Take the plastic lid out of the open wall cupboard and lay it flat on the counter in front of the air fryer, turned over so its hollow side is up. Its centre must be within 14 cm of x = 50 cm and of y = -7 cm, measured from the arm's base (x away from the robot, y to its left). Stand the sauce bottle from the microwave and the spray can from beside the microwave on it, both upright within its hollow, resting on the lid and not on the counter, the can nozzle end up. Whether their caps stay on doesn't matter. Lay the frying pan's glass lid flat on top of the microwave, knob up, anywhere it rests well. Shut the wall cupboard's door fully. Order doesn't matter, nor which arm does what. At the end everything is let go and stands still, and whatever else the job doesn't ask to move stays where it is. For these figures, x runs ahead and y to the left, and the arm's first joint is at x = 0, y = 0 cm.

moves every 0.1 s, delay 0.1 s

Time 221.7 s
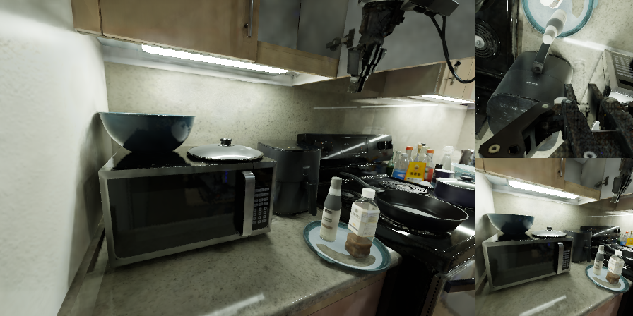C512 R579480377501594534421522442020e635445252

R551487473506485490500
R550487474506485490500
R550486476506486490500
R551486477506487489500
R550485479506487489500
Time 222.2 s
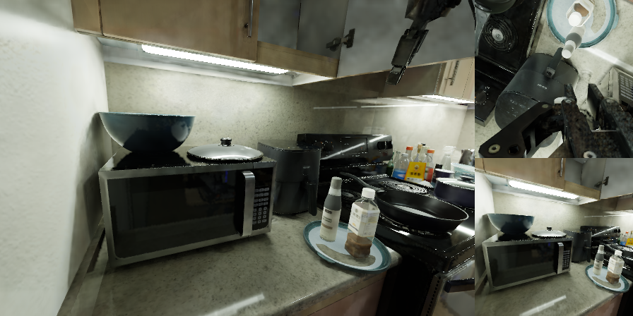C512 R596475370503591541434533432020e644451239

R550485480507488489495
R550484482508488489495
R550484483508489488500
R550483485508490488500
R550483487509490488500
